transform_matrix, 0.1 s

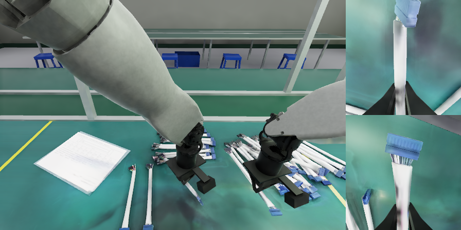R 456 -193 82, 0 0 -100, -31 95 0, 13. L 501 18 54, 1 1 -100, -55 84 0, 11. Base. Camera 151 58 532, 84 0 -54, 0 -100 0
right matrix: -0.952 -0.306 0.003 0.456 -0.306 0.952 -0.004 -0.193 -0.002 -0.005 -1.000 0.082; gripper: 0.013
left matrix: -0.837 -0.548 0.010 0.501 -0.548 0.837 0.006 0.018 -0.011 0.000 -1.000 0.054; gripper: 0.011
base: 0.000 0.000 0.000

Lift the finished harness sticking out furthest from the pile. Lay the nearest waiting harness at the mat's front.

right matrix: -0.896 -0.444 0.008 0.465 -0.444 0.896 -0.010 -0.181 -0.003 -0.012 -1.000 0.082; gripper: 0.000
left matrix: -0.910 -0.413 0.014 0.489 -0.413 0.911 0.003 0.031 -0.014 -0.003 -1.000 0.053; gripper: 0.000
